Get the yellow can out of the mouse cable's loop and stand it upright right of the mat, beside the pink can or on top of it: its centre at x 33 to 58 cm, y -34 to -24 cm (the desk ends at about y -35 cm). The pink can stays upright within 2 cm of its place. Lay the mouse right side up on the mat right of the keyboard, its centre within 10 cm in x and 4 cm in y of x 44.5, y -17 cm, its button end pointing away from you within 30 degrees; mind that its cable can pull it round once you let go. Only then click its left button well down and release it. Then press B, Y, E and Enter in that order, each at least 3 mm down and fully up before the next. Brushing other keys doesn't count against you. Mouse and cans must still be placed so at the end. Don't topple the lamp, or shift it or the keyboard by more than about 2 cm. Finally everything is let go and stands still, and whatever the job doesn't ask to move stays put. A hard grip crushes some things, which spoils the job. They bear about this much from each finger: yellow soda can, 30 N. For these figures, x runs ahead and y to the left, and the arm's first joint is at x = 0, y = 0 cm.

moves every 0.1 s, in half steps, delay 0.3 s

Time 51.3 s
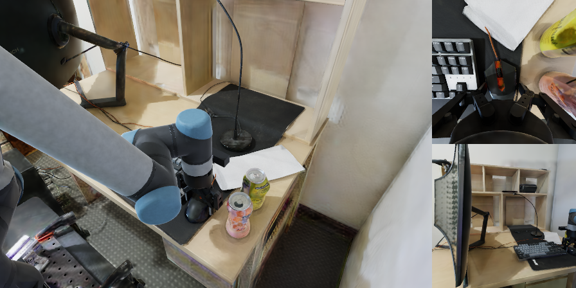C540 R489652362500600500581500442077

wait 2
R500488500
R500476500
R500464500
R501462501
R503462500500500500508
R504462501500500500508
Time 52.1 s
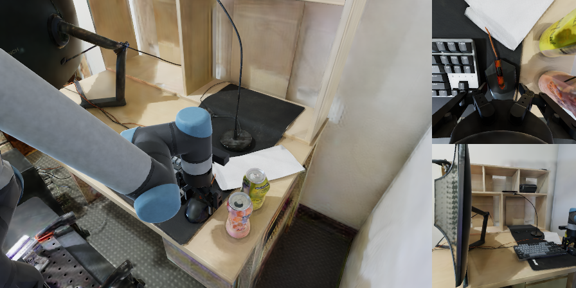C540 R489650362500600500581500442077

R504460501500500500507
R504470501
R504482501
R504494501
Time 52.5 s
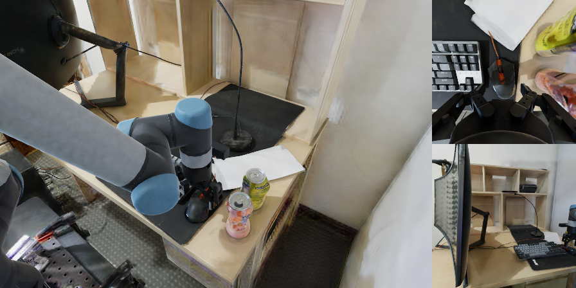C540 R489643362499600500581501442085

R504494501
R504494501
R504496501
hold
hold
